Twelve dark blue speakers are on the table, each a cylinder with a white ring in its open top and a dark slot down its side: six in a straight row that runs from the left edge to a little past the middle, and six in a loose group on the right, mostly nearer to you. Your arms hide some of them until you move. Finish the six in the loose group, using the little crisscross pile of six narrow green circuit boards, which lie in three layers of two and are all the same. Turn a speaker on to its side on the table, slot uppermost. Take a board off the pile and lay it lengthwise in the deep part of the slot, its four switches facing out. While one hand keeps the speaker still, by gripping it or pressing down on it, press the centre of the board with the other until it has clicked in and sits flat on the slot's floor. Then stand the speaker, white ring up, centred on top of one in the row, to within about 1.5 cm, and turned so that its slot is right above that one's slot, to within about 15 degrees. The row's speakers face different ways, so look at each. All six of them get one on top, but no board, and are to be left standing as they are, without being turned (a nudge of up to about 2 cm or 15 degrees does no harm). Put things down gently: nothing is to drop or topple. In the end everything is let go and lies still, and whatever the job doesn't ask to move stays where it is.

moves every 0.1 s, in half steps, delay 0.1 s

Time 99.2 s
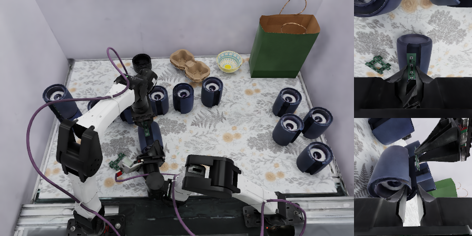C557 R471721365476495597540409505018 L463716379494597523597500524016

R498496499
R498496499
R498496499
R499496502
R499496502
R499496502
R498496499
R498496499 L503502499498502496490
R498496499 L507506500495502492490
R500496500 L510508499493504489490
R500496500 L514510496492504486490
L511510497493504489490
L507510500493504491490
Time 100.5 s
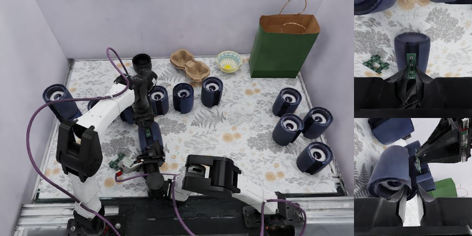C557 R471721365476495597540409505018 L465716378498598521597497524016

L504510500495504492490
L504510500496504495490
L502510501496504495490
L502508501
